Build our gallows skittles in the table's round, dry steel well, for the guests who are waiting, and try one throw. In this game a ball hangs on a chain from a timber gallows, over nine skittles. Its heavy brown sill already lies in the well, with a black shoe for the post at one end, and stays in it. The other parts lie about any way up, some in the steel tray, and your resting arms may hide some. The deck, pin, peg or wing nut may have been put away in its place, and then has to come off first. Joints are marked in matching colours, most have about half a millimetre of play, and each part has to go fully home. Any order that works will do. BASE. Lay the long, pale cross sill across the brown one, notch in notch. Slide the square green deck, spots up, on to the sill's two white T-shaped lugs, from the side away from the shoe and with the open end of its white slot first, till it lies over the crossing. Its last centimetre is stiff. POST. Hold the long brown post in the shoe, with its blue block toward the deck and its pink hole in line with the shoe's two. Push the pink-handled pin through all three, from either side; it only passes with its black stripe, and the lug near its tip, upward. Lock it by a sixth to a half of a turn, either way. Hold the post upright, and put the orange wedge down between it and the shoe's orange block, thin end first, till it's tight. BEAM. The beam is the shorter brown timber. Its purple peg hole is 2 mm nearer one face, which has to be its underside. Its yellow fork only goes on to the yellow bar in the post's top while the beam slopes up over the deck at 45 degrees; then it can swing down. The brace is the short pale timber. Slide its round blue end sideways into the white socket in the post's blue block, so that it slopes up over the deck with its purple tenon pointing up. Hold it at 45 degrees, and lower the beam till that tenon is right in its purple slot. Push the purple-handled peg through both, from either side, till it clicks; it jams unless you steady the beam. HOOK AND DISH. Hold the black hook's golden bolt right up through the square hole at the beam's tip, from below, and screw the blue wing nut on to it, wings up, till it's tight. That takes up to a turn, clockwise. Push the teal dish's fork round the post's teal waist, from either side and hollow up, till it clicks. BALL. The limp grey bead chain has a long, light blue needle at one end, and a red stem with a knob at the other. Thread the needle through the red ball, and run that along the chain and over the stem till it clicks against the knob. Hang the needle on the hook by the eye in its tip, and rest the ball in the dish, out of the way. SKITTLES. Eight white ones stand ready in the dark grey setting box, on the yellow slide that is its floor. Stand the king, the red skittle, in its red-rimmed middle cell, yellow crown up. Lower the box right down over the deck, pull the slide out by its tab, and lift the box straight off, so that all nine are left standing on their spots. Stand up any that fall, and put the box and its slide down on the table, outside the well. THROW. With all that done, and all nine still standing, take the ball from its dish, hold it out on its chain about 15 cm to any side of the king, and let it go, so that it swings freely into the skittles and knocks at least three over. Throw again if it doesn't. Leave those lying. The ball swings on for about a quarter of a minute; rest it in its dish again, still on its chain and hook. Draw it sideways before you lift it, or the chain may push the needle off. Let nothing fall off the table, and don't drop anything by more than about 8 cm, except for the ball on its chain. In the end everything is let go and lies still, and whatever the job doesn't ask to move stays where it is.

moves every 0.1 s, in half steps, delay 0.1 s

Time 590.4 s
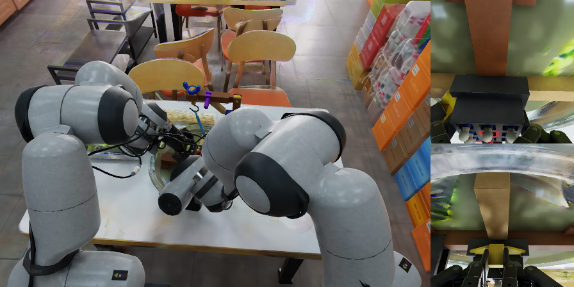C551 R480733402512566575401499517021e532596316 L481733417562578492516498599078e435596340

R502502500500500498479
R502502500500500498479
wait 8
R500500496
R501500492
R499500488
R499500486
R497500482
R498500478
R496500474
R496500470
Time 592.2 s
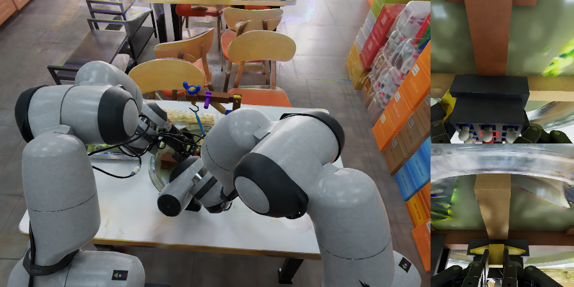C551 R480733402513565575401500517021e531597315 L481733417562578492516497599078e435596340

R497500466
R495500463
R494500453
R492502445
R491502437
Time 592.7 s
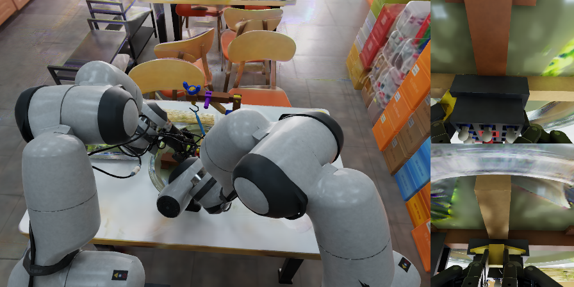C551 R480733402513564576401501517021e531597315 L481733417562578492516497599078e435596340

R489502431
R490502425496500504490
R488502421494500504490
R488502417494500506490
R489502415491500507490
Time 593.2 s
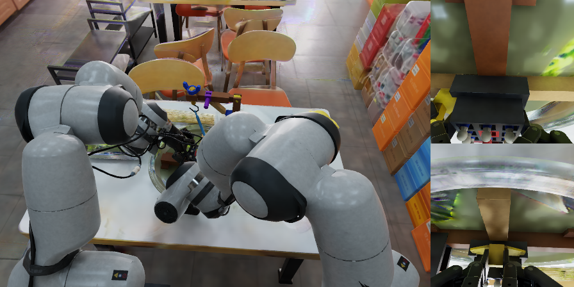C551 R479733399514562577401503516021e530597314 L481733417562578492516497599078e435596340

R489502411491500507490
R487502405491500507490
R488502401491502507490
R488502401491502507490
R488502401491502509490
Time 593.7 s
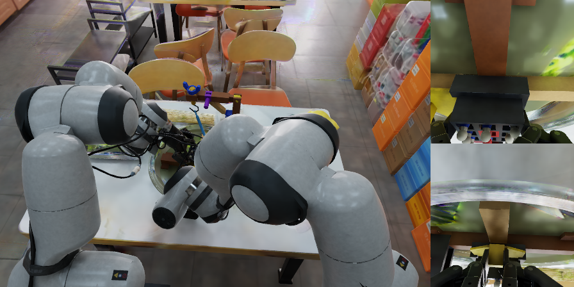C551 R479733395515562577401503516021e529596313 L481733417562578492516497599078e435596340

R488502399491502509490
R486502393491502509490
R487502391489500509490
R486502395489500509490
R500500500500500500490
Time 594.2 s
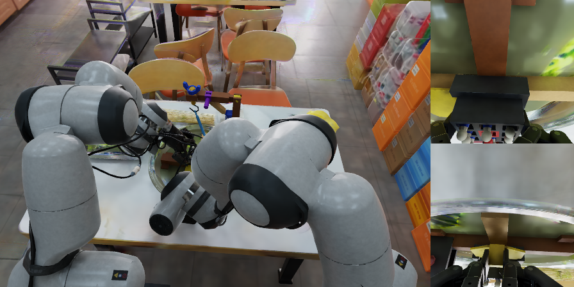C551 R478734392515561578401503517021e528596311 L481733417562578492517497599078e435596340

R500500500
hold
hold
hold
R498500498500500504490 L502496502
R498502498499500508490 L502490502
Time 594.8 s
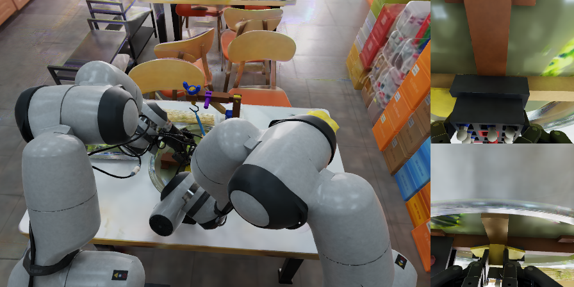C551 R478734392515561578401504516021e528596311 L481733417562578492517497599078e435596340

R496502494499500508490 L502490502
R495504490499500510490 L502490502
R495504484499500510490 L502490502
R494504477499500510490 L502490502
R494504477499498510490 L502490502
R492504471499498508490 L502490502
R493504465497498508490 L502490502
R491504461497498508490 L502490502
R489504455497498508490 L502490502
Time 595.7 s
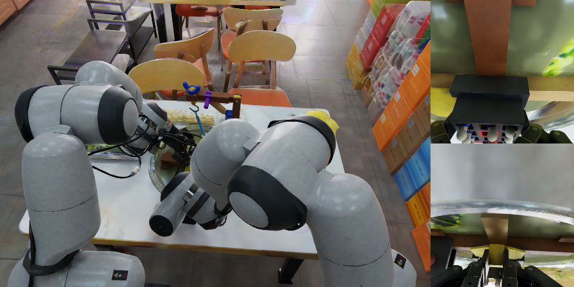C551 R478734392515560578401503517021e528596311 L481733417562578492517497599078e435596340

R490506449497498508490 L502490502
R488506443497498508490 L502490502
R487506437497498508490 L502490502
R500500500500500500490 L500500500
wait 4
R500502498500500504490 L500500500500500500514
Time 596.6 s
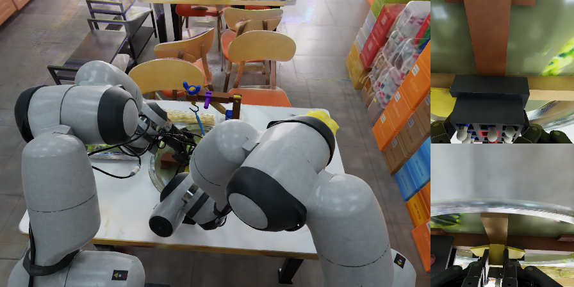C551 R478733392515560579401503517021e527596311 L481733417562578492517497599078e435595340

R498502498501500508490 L500500500500500500507
R498502498501500508490 L500500500500500500507
R498500500501500508490
R498498500501500508490 L500506496
R498498500501500508490 L500510494
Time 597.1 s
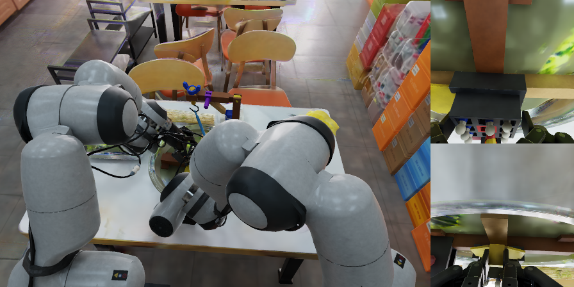C551 R478734392515560578401503517021e527596311 L481731418562578492516497599085e435595339

R498498498502500506490 L500512494
L500512494
L498512494
L500510498
L500508500
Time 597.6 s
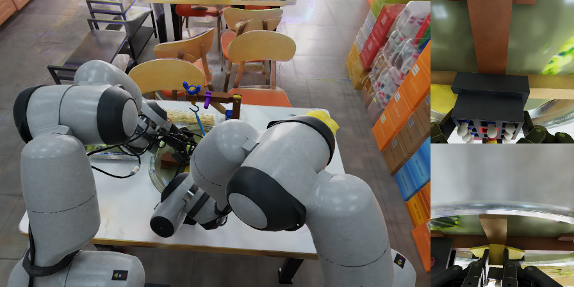C551 R478734392514560579401501517021e527596311 L481732417562578492516498599085e435595339

L500506502
L500504504
L500504504
L500502506
L500500506
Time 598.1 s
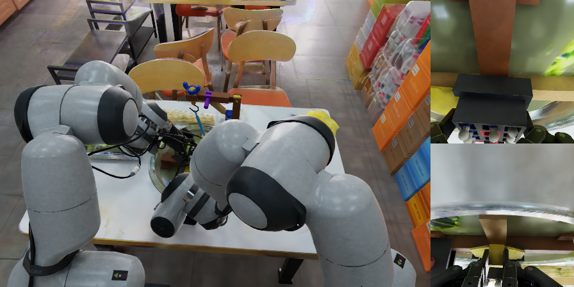C551 R478734392514560579401501517021e527596311 L481733416562578491517498599085e435595340

L500500506
L500500506
L502500506
L502500504
hold
